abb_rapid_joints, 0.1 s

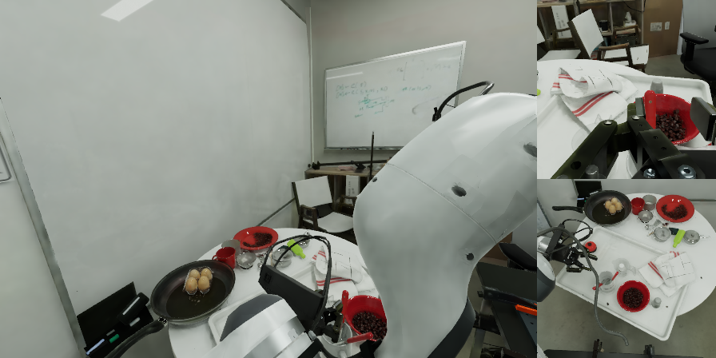R joints 41 67 -9 -72 -38 76 -31, 524 128 230, -18 -95 -25, -98 19 -2, 43. Camera 388 543 640, 55 -80 -24, -83 -55 -6
MoveAbsJ [41.4,66.5,-9.1,-71.8,-38.5,76.0,-31.1], vmax, fine, tool0;
g_MoveTo 43.3;

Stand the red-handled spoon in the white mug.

MoveAbsJ [41.9,65.8,-8.7,-68.1,-37.8,72.3,-34.2], vmax, fine, tool0;
g_MoveTo 60.2;
